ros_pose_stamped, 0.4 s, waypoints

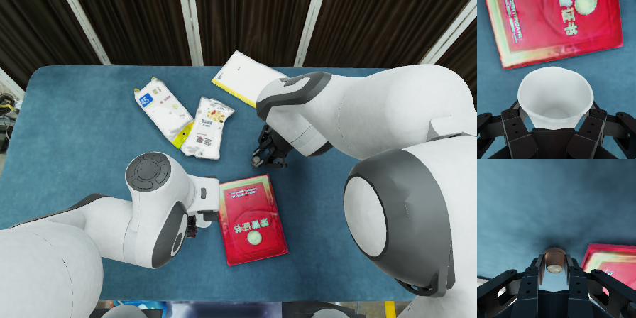R 463 -79 31, -15 48 -87, -95 -30 0, 25. L 286 92 94, 0 -9 -100, -100 -5 0, 66. Camera 135 -15 873, 36 0 -93, 2 -100 1
right_pose: {position: {x: 0.4628, y: -0.0792, z: 0.0313}, orientation: {x: -0.780, y: 0.570, z: 0.209, w: 0.155}}
right_gripper: {position: 0.0248}
left_pose: {position: {x: 0.2858, y: 0.0917, z: 0.0945}, orientation: {x: 0.723, y: -0.689, z: 0.031, w: 0.031}}
left_gripper: {position: 0.0658}

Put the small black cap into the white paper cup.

right_pose: {position: {x: 0.4324, y: -0.0599, z: 0.0813}, orientation: {x: -0.755, y: 0.583, z: 0.234, w: 0.189}}
right_gripper: {position: 0.0123}
left_pose: {position: {x: 0.2859, y: 0.0910, z: 0.0947}, orientation: {x: 0.723, y: -0.689, z: 0.031, w: 0.031}}
left_gripper: {position: 0.0660}
